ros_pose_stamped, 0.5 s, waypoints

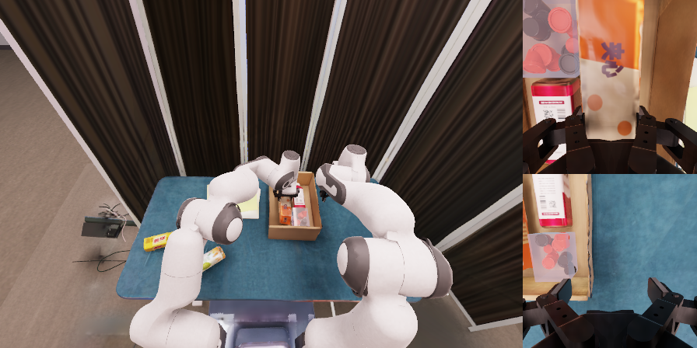R 565 -298 241, -1 0 -100, 6 -100 0, 85. L 636 -80 121, 0 -1 -100, -7 100 -1, 45. Camera -73 11 1156, 64 3 -76, 7 -100 2
right_pose: {position: {x: 0.5654, y: -0.2979, z: 0.2411}, orientation: {x: -1.000, y: -0.031, z: 0.004, w: 0.001}}
right_gripper: {position: 0.0850}
left_pose: {position: {x: 0.6364, y: -0.0798, z: 0.1213}, orientation: {x: 0.033, y: -0.999, z: 0.003, w: 0.002}}
left_gripper: {position: 0.0448}

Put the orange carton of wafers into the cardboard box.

right_pose: {position: {x: 0.5655, y: -0.2978, z: 0.2411}, orientation: {x: -1.000, y: -0.031, z: 0.005, w: 0.000}}
left_pose: {position: {x: 0.6372, y: -0.0797, z: 0.0748}, orientation: {x: 0.034, y: -0.999, z: 0.001, w: -0.002}}
left_gripper: {position: 0.0636}
